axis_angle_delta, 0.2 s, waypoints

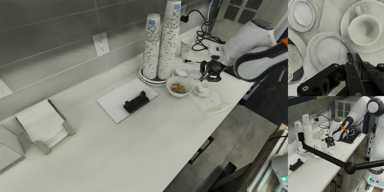R 518 -13 112, 34 0 -94, -94 2 -34, 8. Camera 269 607 620, 50 -43 -75, -63 -78 3

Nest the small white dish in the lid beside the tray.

position: 3.0 -2.8 -0.4; rotation: -0.58 0.43 0.69 0.8; gripper: 0.0
